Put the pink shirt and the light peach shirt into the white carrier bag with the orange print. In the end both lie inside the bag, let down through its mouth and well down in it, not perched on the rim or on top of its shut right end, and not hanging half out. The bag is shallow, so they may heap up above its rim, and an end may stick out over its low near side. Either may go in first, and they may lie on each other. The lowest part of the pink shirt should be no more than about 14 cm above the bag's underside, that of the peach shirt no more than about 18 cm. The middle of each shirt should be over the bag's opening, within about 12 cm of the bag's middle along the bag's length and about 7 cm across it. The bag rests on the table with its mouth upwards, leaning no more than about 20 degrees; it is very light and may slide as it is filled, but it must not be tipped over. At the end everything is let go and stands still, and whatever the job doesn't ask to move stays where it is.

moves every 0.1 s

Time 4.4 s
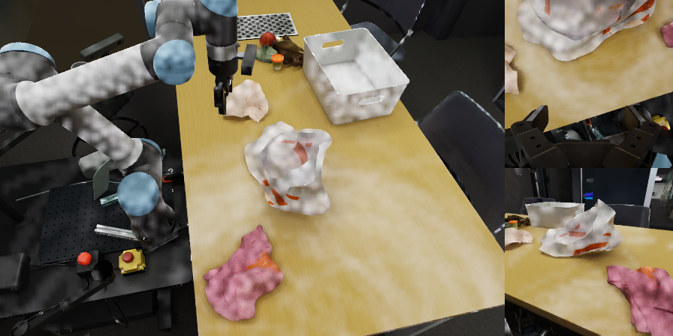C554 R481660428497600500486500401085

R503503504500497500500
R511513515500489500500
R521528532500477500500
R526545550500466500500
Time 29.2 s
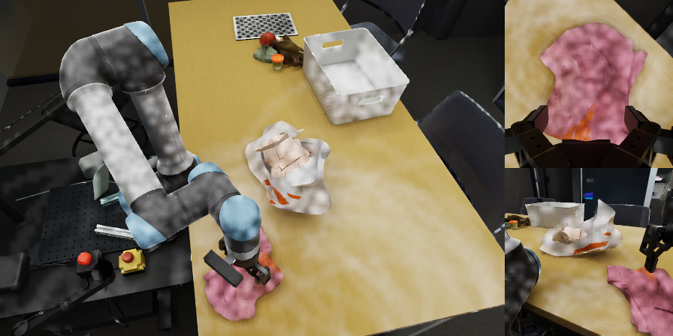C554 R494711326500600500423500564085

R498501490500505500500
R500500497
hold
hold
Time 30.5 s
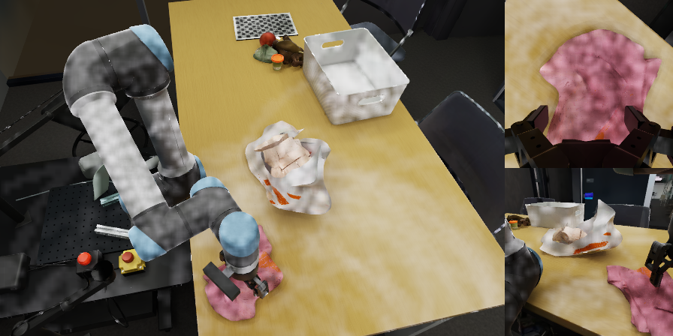C554 R494719322500600499427501568085

R499518501
R500519501
R500518501
R500514501
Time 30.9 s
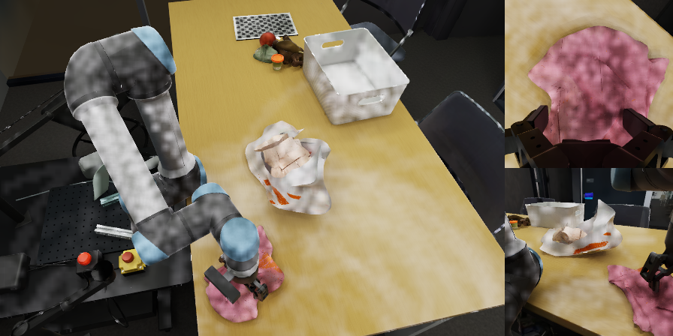C554 R494725322500600499427501568085

R499506501501500501492
R499500501501500501492
R499497501501500500482
R500495501500500500488
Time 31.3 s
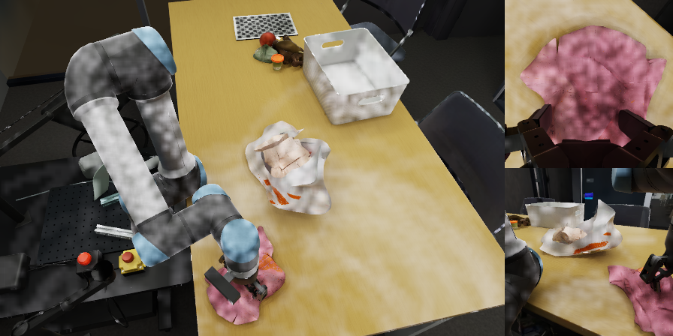C554 R494725322500600500427500568073

R500492501500500500479
R500491501500500500489
R500491501501500500480
R500491501500500500489
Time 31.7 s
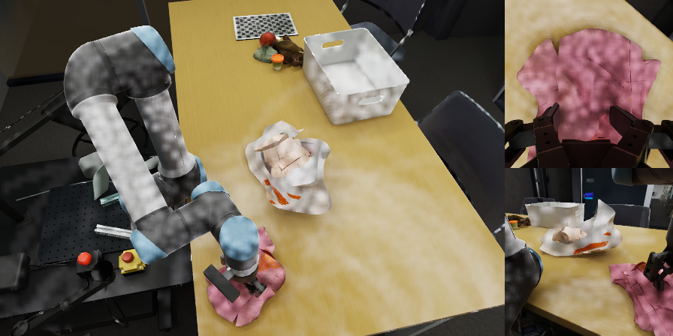C554 R494722322500600500427500568052

R500494501500499500478
R500497501500499500486
R500500501500499500488
hold
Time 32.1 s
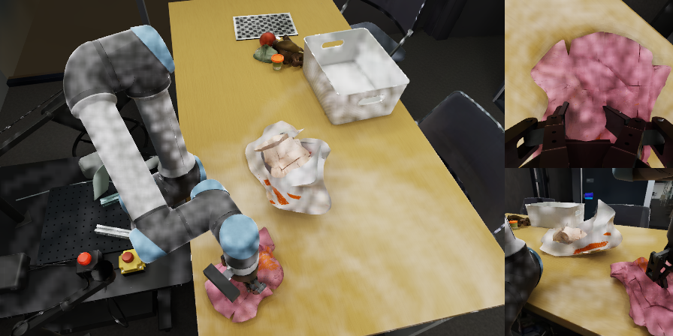C554 R494721322500600500426500568037

hold
hold
hold
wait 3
R500500500501500500481
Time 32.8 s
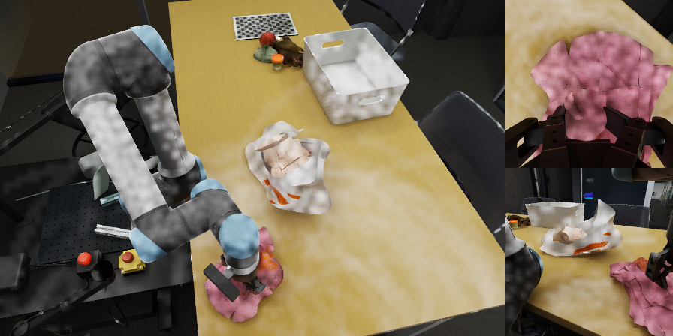C554 R494721322500600500426500568037

R500500500501500500481
R500500500500500500481
hold
hold
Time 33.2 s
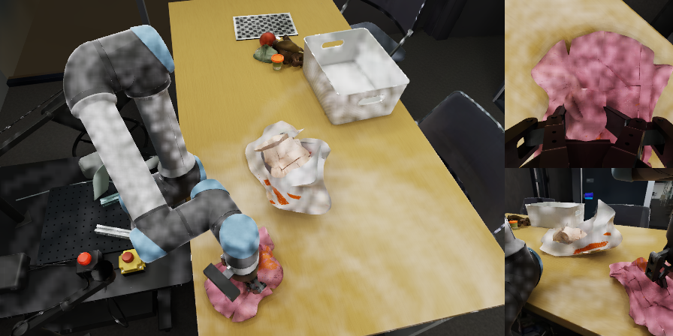C554 R494721322500600500426500568037

hold
hold
hold
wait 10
R500494500
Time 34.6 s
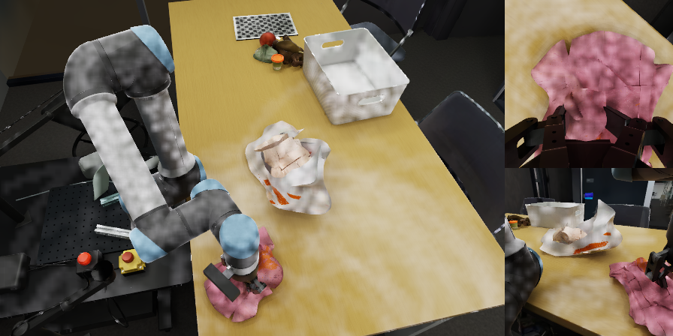C554 R494721322500600500426500568037

R500488500
R500483500
R500482499
R500482499
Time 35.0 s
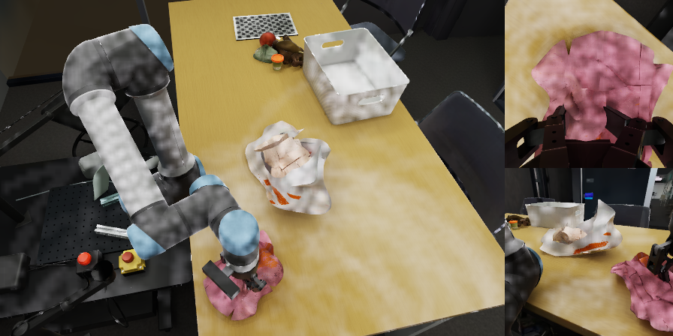C554 R494716322500600500426500568037

R500482499
R500488500
R500493500
R500498500
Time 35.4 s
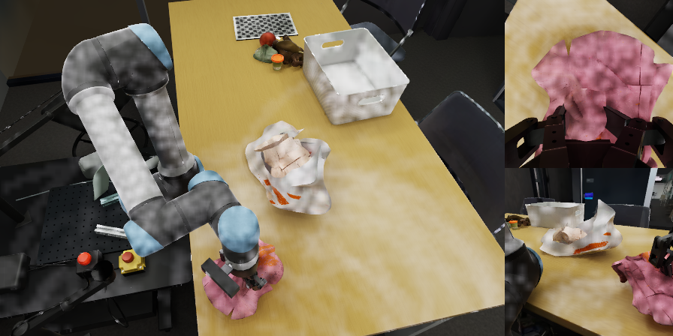C554 R494712322500600500426500568037

R501498500
hold
hold
hold
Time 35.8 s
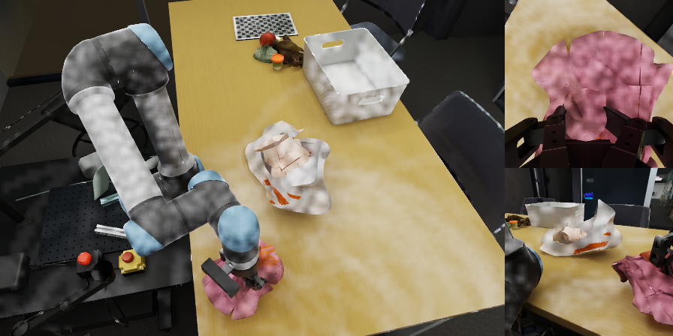C554 R494712322500600500426500568037

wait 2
R501497503500501500490
R504489511500503500490
R509478523500505500490
R513466535500507500490
R513456547500509500490
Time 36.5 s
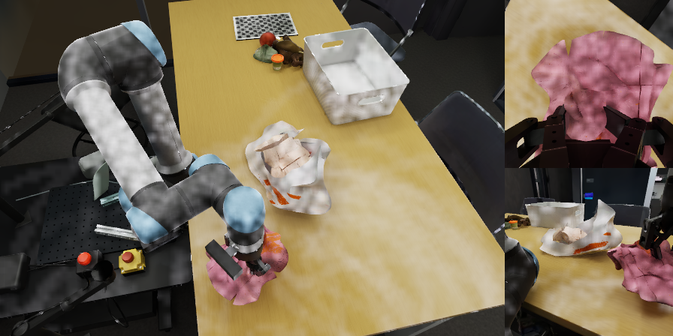C554 R497703331500600500431500572037

R510448557500511500490
R505443567500512500490
R498441573500513500490
R490440576500513500490
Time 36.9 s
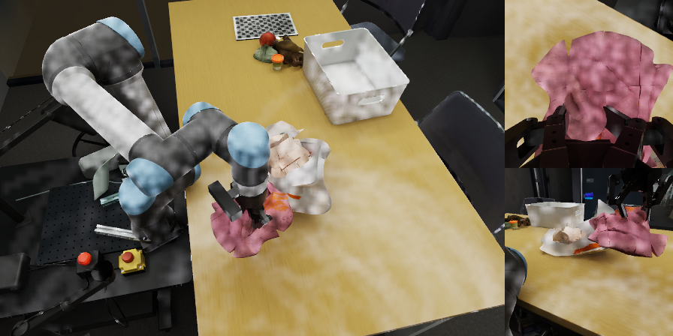C554 R498683354500600500443500582037

R481442576500513500490
R473445573500513500490
R467451568500512500490
R465458559500511500490
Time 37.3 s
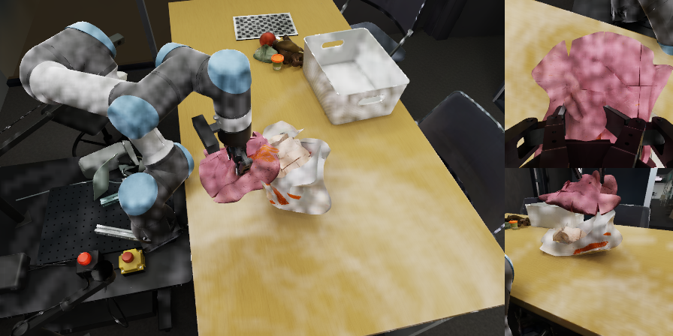C554 R488664380500600500456500590037

R466466548500509500490
R472475535500507500490
R481485521500504500490
R492494509
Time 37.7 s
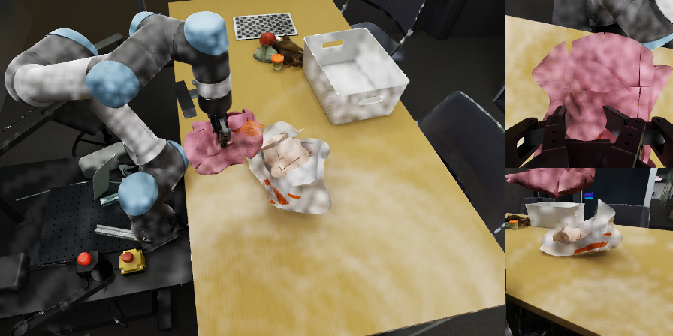C554 R479656391500600500463500593037

R498499503
hold
hold
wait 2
R512504501
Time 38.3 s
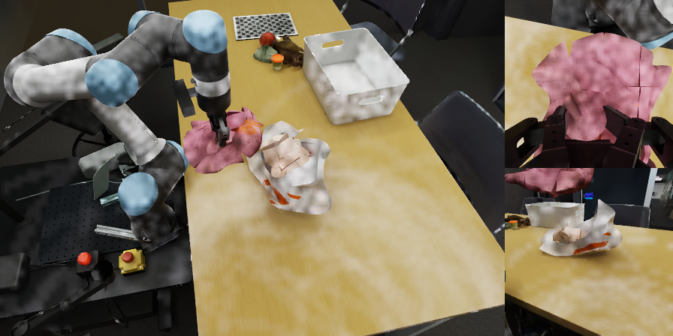C554 R479655392500600500464500593037

R541515507
R578533521
R602554544
R603570566
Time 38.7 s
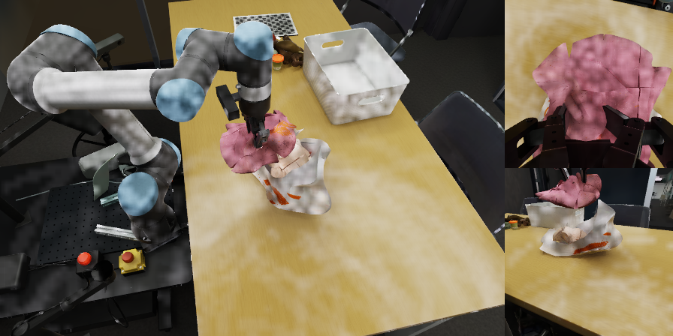C554 R506668402500600500464500593037

R582572575
R551556559
R521529530
R504510508
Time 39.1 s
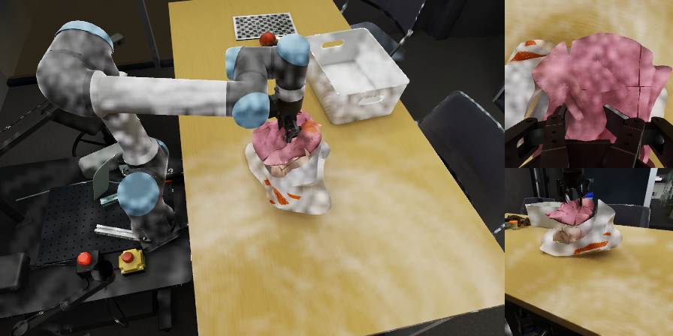C554 R524684420500600500464500593037

R499503500
R499502500
R499502500
R499502500
hold
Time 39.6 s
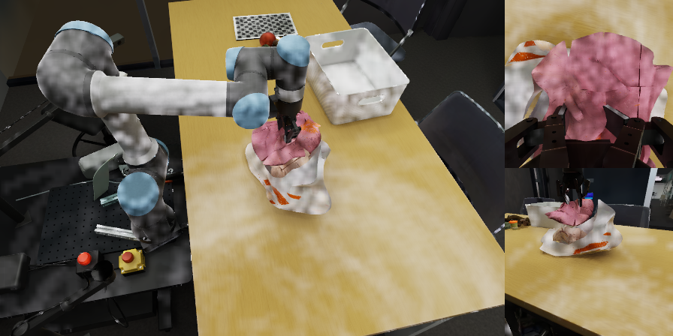C554 R524685420500600500464500593037

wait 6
R500506500
R501512500
R501517500
R501516501
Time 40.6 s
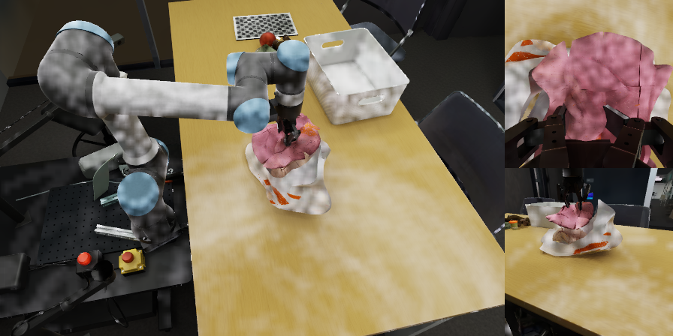C554 R524689420500600500464500593037

R501514501
R501512501
R501511500
R501511500
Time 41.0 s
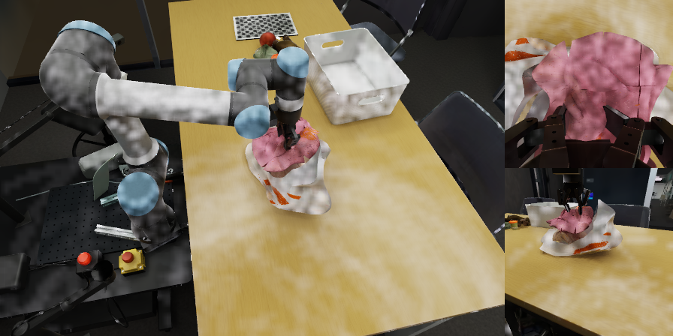C554 R524693420500600500464500593037

R501510500
R501507500
R500503500500500500527
R500500500500500500527
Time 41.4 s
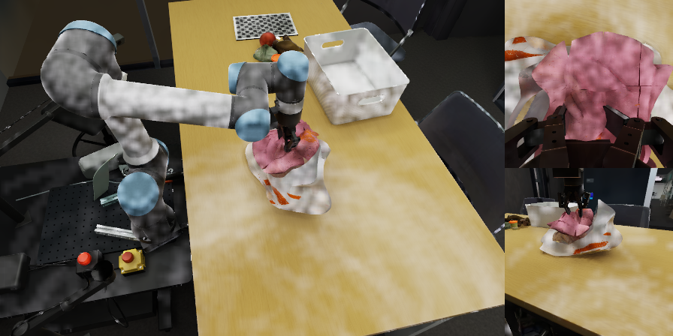C554 R524695420500600500464500593040

R500500500500500500527
R500500500500500500520
R500500500500500500509
hold
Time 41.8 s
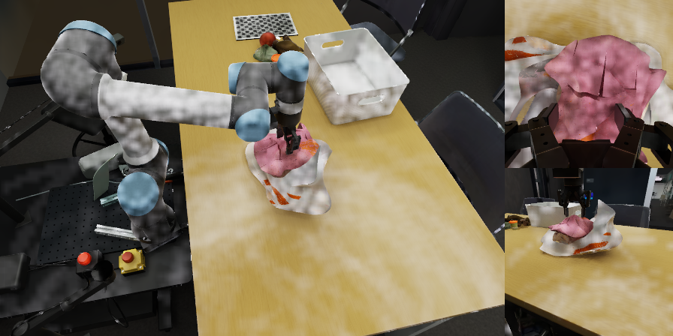C554 R524696420500600500464500593064

hold
hold
hold
hold
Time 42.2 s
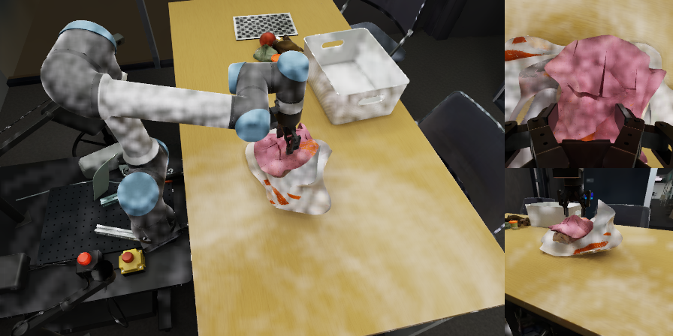C554 R524696420500600500464500593064

hold
hold
R500497500500500500521
R500494500500500500521
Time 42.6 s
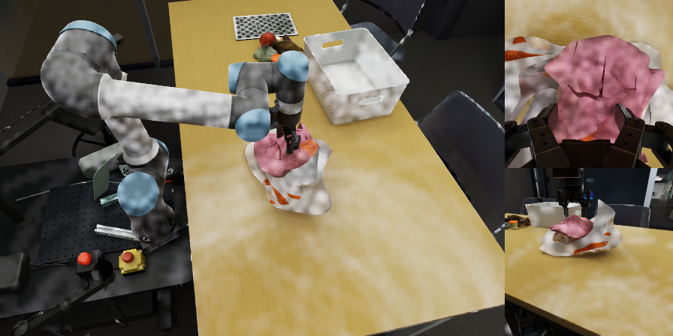C554 R524695420499600500464499593070

R499488500500500500521
R498484501500500499509
R498481501
R498485501
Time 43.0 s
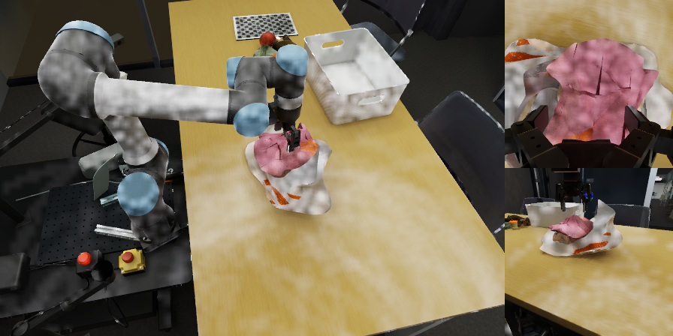C554 R523691420500600500464500593085

R500490500
R500495500
R501497500
R500497500
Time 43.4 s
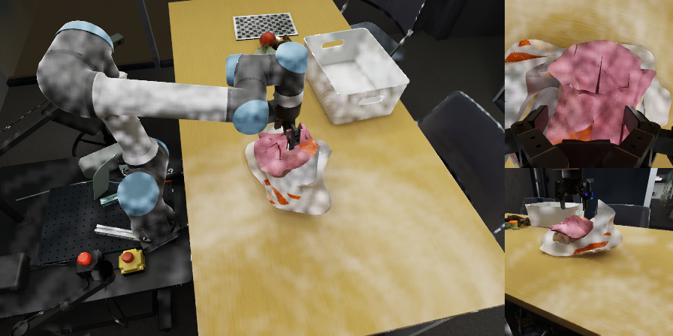C554 R523690420500600500464500593085

R500498500
R500498500
hold
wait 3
R489491503
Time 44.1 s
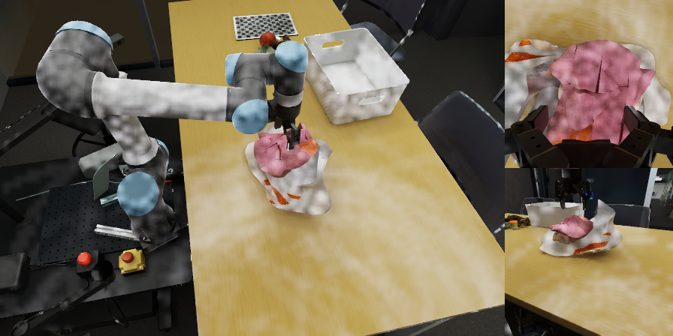C554 R523689420500600500464500593085

R461470508
R424448514
R398438514
R396446511
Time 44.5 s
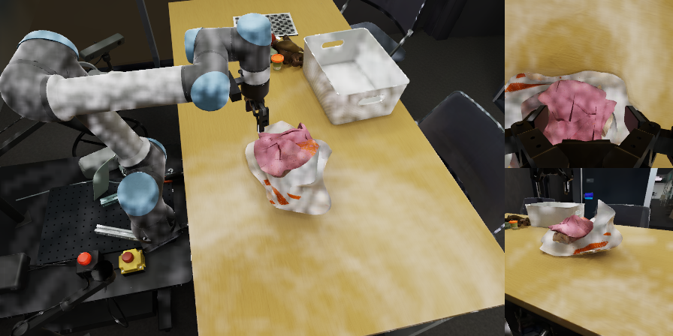C554 R497672424500600500464500593085

R422465505
R461485502
R490497500
hold
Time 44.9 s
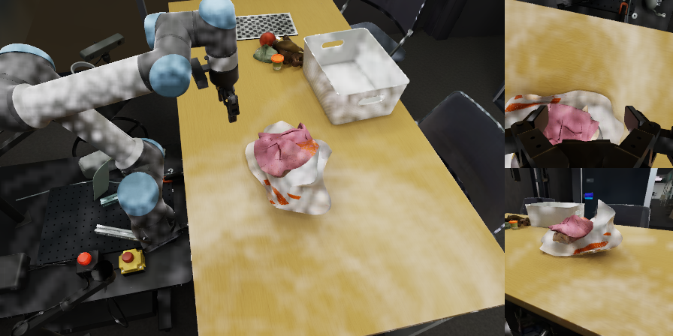C554 R482665425501600500464500593085

hold
hold
hold
hold
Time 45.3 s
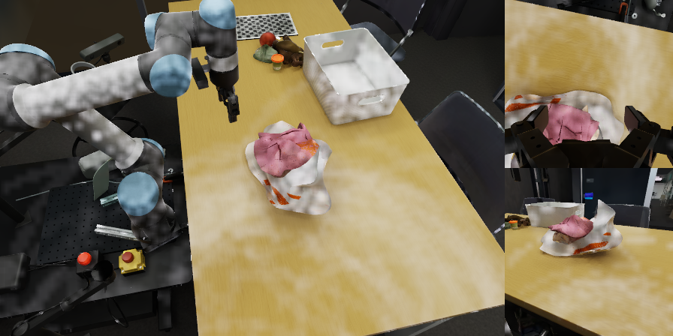C554 R482665425500600500464500593085

hold
hold
hold
hold
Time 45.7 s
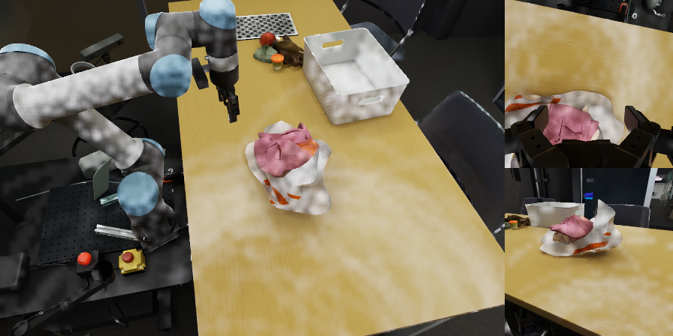C554 R482665425500600500464500593085

hold
hold
hold
hold
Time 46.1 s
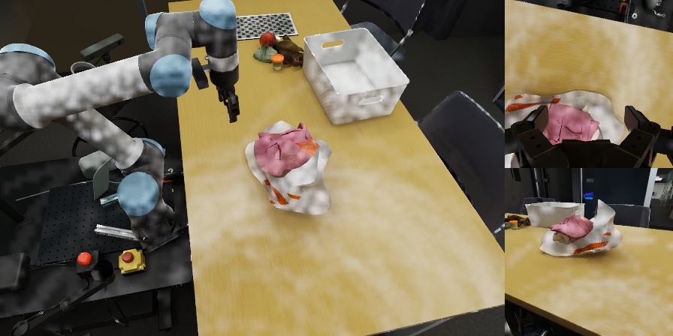C554 R482665425500600500464500593085

done
